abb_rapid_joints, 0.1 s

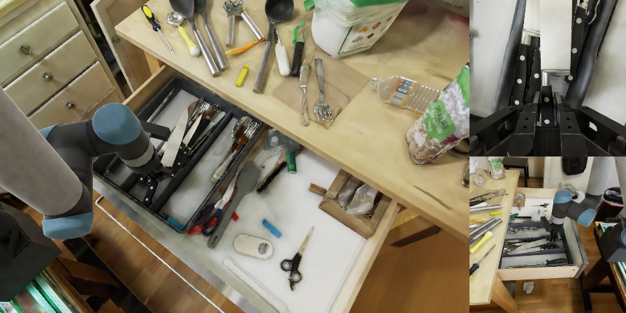R joints -217 -51 148 -188 -87 -60, 350 -83 79, 5 2 -100, 39 -92 0, 16. Camera 241 -459 833, 35 29 -89, 65 -76 0
MoveAbsJ [-217.4,-51.3,147.8,-188.1,-87.4,-60.4], vmax, fine, tool0;
g_MoveTo 16.2;

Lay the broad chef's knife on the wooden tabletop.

MoveAbsJ [-217.6,-55.2,148.5,-184.9,-87.4,-60.6], vmax, fine, tool0;
g_MoveTo 0.1;
